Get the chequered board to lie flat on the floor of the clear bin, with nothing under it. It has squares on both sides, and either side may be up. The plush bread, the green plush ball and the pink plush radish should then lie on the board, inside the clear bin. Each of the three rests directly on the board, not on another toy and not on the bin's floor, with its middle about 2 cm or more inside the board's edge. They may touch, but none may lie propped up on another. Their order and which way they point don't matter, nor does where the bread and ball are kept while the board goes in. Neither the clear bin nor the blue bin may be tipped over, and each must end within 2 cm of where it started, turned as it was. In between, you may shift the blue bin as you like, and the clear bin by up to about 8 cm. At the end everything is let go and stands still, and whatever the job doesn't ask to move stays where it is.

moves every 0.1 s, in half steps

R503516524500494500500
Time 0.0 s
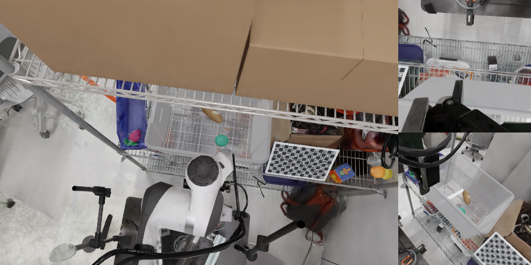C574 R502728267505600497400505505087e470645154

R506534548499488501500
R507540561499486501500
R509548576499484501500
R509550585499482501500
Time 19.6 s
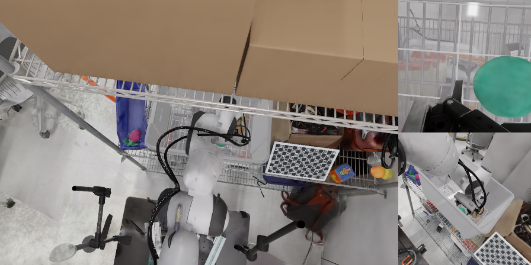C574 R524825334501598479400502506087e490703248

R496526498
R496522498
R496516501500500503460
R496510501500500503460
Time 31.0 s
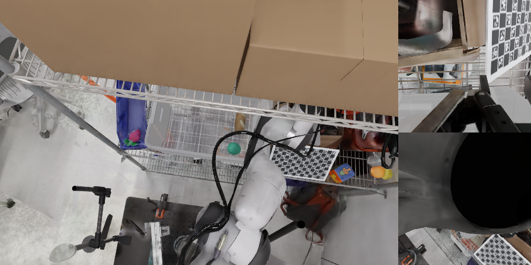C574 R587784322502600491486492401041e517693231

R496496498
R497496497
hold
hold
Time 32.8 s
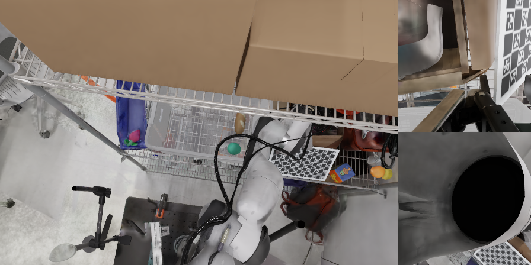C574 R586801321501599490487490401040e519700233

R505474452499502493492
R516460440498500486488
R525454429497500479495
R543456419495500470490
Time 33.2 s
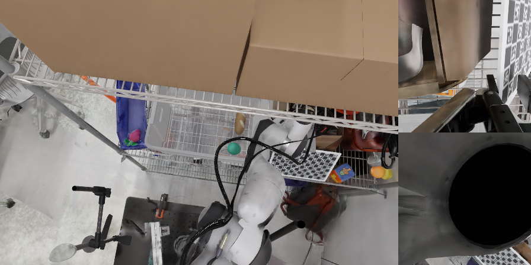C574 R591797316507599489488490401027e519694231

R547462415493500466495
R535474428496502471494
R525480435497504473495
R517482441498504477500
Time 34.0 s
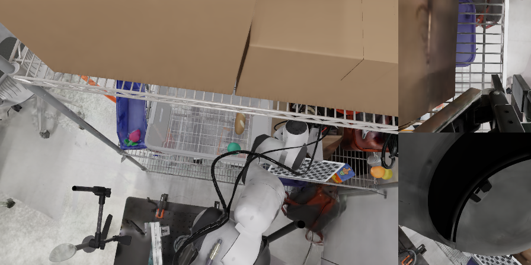C574 R602793303528595484489487402017e515683227

R500486467503504489500
R500486467503504489500
R500486467503504489500
R500486467503506489500
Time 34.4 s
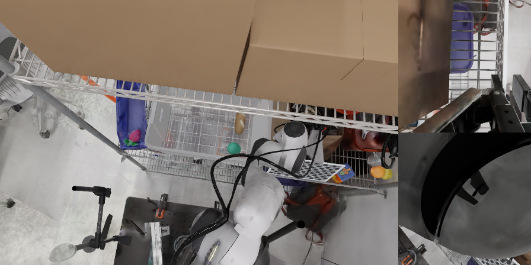C574 R603793300532594484489487402017e514682227

R502486469502506490500
R499488474503506492482
R495488480505504493482
R492490485506504495484
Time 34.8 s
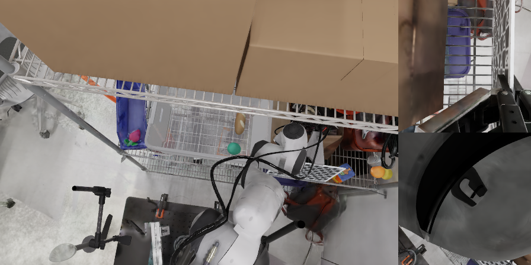C574 R604792298534593483488486402004e513681226

R491490487504504496495
R491492487504504496495
R491492487504504496495
R491490487503504497495
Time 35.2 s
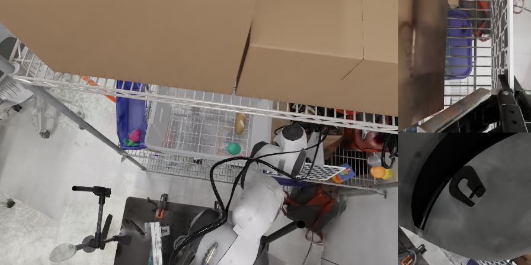C574 R604792298535593484487488402004e513679226

R491492487
R493494490
R496498496
hold
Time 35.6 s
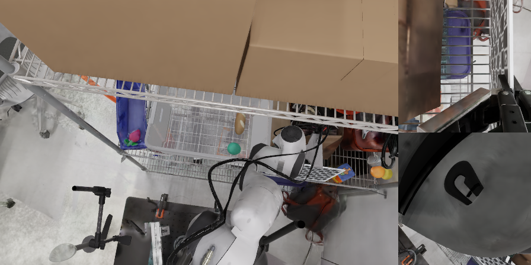C574 R603791297535592484486489402004e512677225

hold
R503504500
R504504502
R504504502
R504504502
R504504502
R504504502
R504504502
R504504502
R503504503
R503502503
R503502503
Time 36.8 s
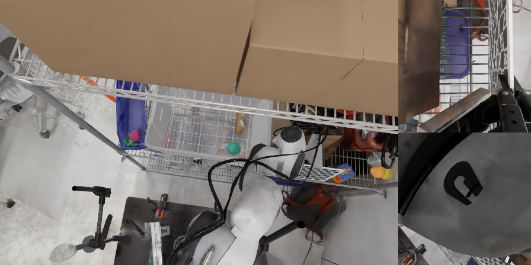C574 R603791296535592484486488402004e511677225

R503500503
R503500503
R501470504
R501438504501500499496
R494394511502500493496
R482358513503500489496
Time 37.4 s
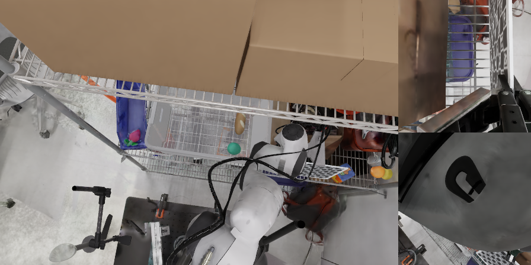C574 R605785299537592486486490401004e510676224

R469334517508500485496
R461326516511502482496
R453328513514502480496
R446336506515502478496
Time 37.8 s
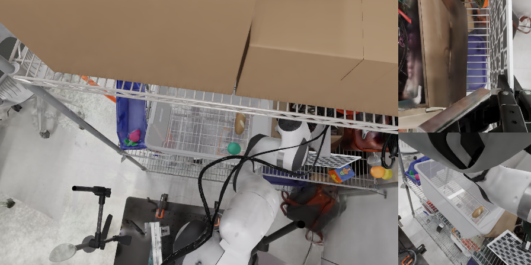C574 R604763305546589491486497401004e505668220

R440344502518500478496
R438348502521500478496
R432354505524498479496
R426358510527496479496
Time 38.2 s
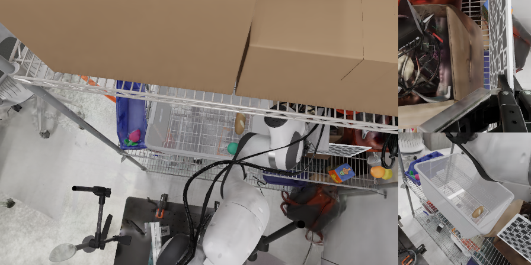C574 R597736310558581500486510401004e496658212

R420376513528494480496
R414394515528494483496
R411422515525492489496
R411444515522492491496
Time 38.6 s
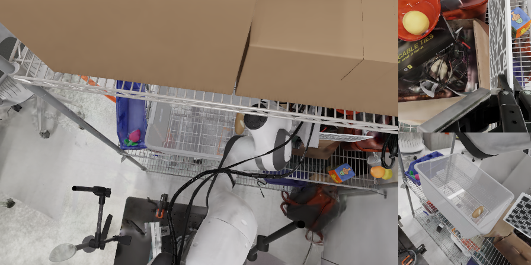C574 R588720315566574511490523403004e489652205

R406466517520492495496
R398480521517492498496
R403488520516492499496
R401494521514492501496
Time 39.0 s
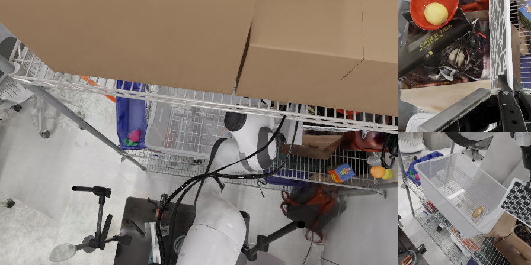C574 R576717320567572518493531405004e486650201

R400498523513490502496
R397502523514490504496
R417502515511492503496
R416506514510492505496
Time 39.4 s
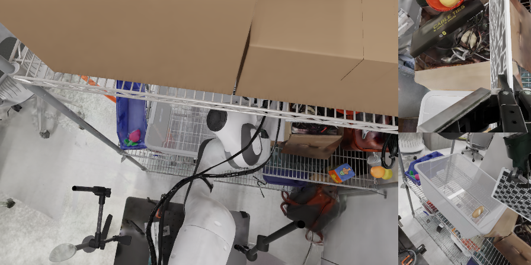C574 R564718326566571524495535406004e483649200

R414508515510492505496
R404512522511492503496
R420508515508494503496
R417510515510492505496
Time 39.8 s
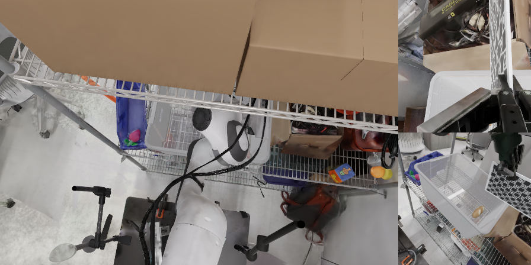C574 R553720331564571528497538408004e482649200

R416512517510492505496
R408516520510492505496
R424514514507494505496
R421516517508494506496
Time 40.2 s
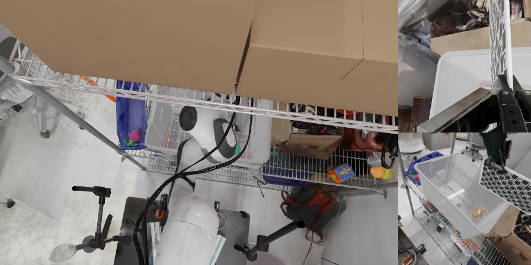C574 R543722334562572531498541409004e480649201

R420520521508494506496
R412526525508492506496
R427524520507492505496
R425528524507494505496
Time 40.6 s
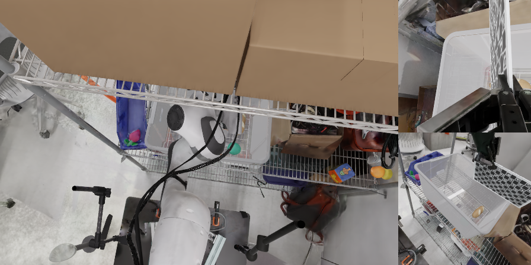C574 R532725339560572535499544410004e479649202

R424530526508494506496
R415532531509494508496
R429526526507494507496
R428530527505494506496
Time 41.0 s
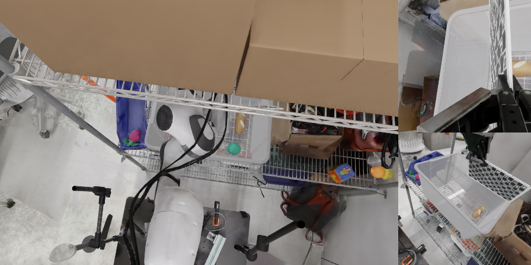C574 R521730343557573538500546411004e477650205

R428532530507494507496
R420536537507494507496
R435528532507496507496
R436534536507496507496
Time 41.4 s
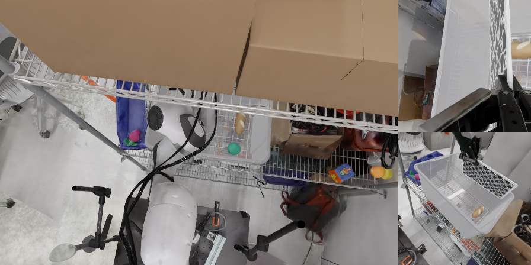C574 R512736346554574540499548412004e476652208

R437538540508498506496
R431546546507498507496
R443536538505498506496
R443544541505498506496
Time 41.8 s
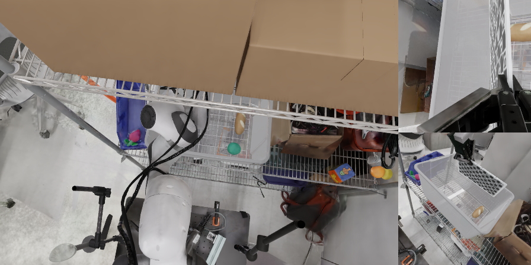C574 R503743350552575541498549413004e475654213

R444548542507498507496
R441558545507500507496
R451546538507500507496
R452552540505500509496
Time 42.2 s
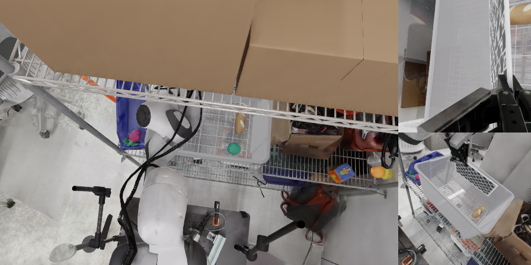C574 R497751354550576542496550414004e474658218

R454556541505500509496
R452564546505500509496
R460550539505500506496
R459556542505500506496
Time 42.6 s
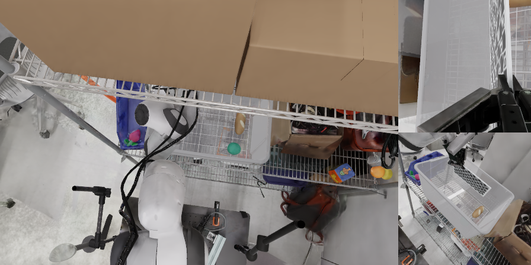C574 R491761359547577542493551414004e473663225

R461562543505502506496
R459570545505502506496
R467556538505500506496
R469560541505500506496
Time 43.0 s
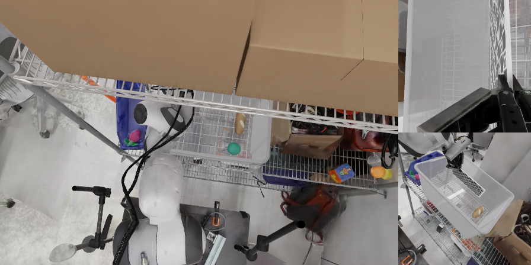C574 R487771363546578542490551415004e472670231

R474564542505500506496
R478556541504500504496
R481560541
R484560542
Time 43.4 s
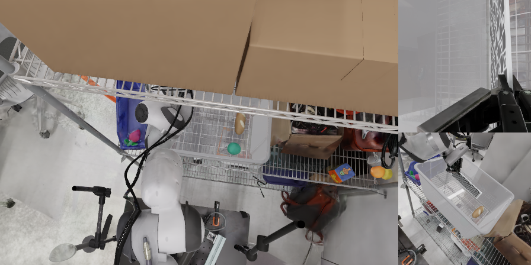C574 R485781367545579541488551415004e471676237

R489556539
R494550538
R495538534
R497530530506498500496
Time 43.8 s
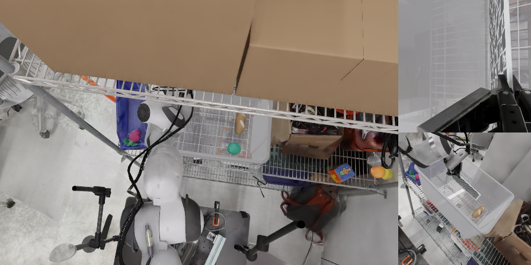C574 R484789370545579541488551415004e471683241

R494522524
R495522518
R495520515
R495518512
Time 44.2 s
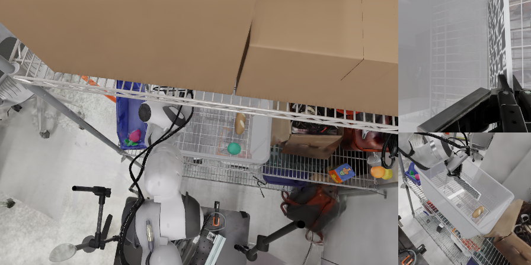C574 R485793372545579542488552415004e471686243

R495516512504500502514
R494516511504500502508
R494512511504498504523
R494508511504494507514
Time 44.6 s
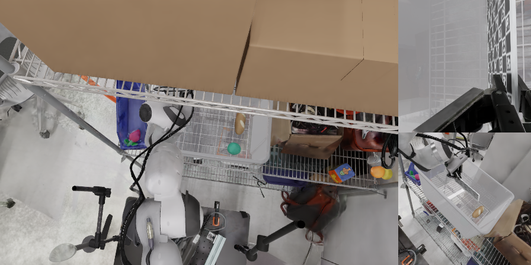C574 R485794373545579542488552416014e470688244

R496512504499490514531
R496516498496488522522
R496528490490482531536
R495538483485480537530
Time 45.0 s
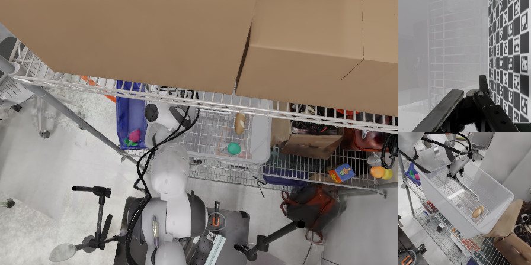C574 R485796374536582544488551415047e475689244

R492532483488484532521
R490530482488484529528
R484526485491486526518
R477526486491486526516
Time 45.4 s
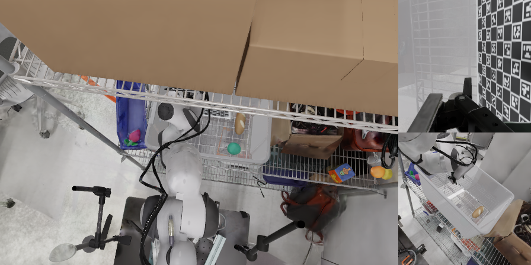C574 R487801373524588541487545412075e483690245

R478520487493488522508
R479518489495490521508
R479516489493490519508
R481518490495490521506
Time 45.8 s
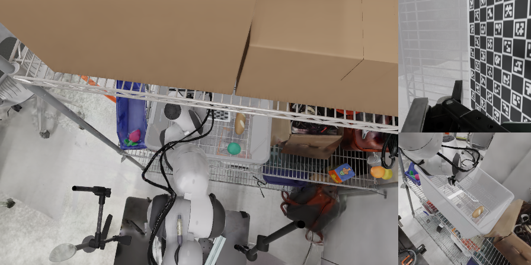C574 R486804372517591539486541410088e487692245

R482514492496490517500
R483508493498492513500
R485504495499494511500
R485500498500494508500
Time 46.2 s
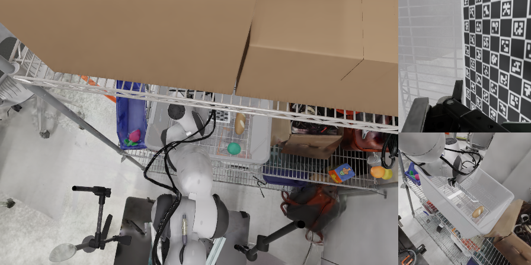C574 R486806371513592538487539409087e489693244

R483498499500494508500
R485498498500494508500
R485498498500496508500
R486498499501496507500
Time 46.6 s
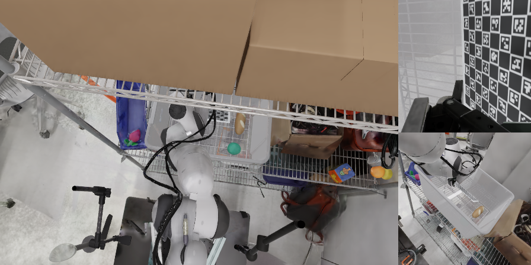C574 R485805371511592538487539409087e490693244

R490498498
R492500497
R495500494
R497500494
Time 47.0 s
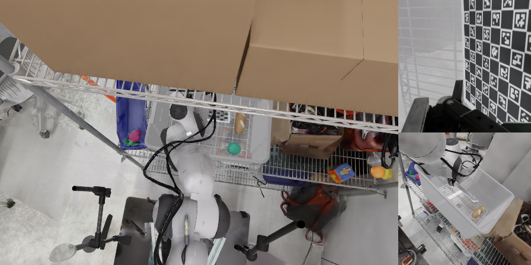C574 R484805371509592538487539409087e490693244

R499500496
hold
R501496499
R501496499
R501496499
R501496499
R501496499
R501496499
R501496499
R501510489494498505500
R497526479490498509500
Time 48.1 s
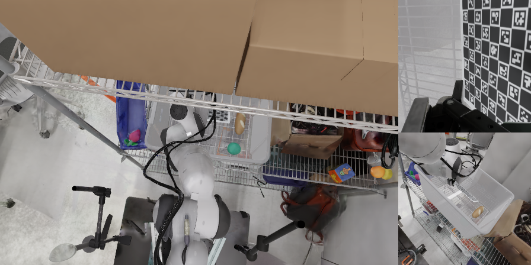C574 R483806371507592538487539409087e491693244

R496540469484496515500
R496552466482494516500
R496560469481494517500
R496566471479494516500
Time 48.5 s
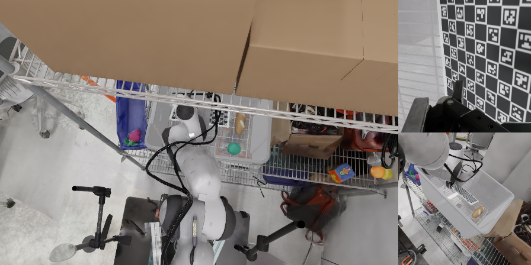C574 R482811365499595531486531406087e495695244

R497568476479496516500
R497568481478496514500
R499566490481498512500
R502566496481498509500
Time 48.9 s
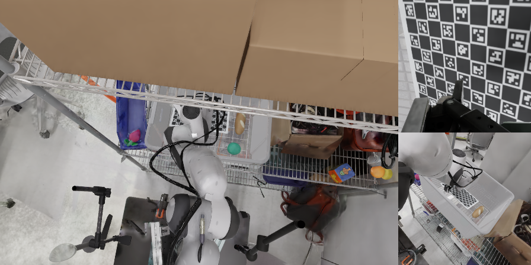C574 R481819360493597521487520403087e498699244

R501562501484500506500
R503558503486500505500
R503552503487500504500
R501548501487500504500
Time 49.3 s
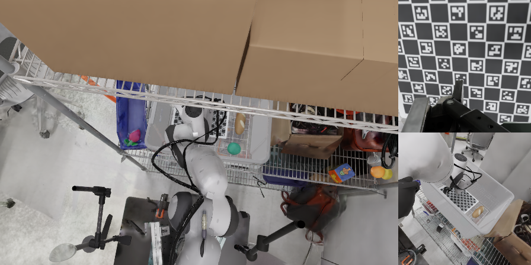C574 R481825358490598515486514402087e499704246

R501542501489500502500
R503538500490500501500
R501534499490500501500
R501530499492500500500
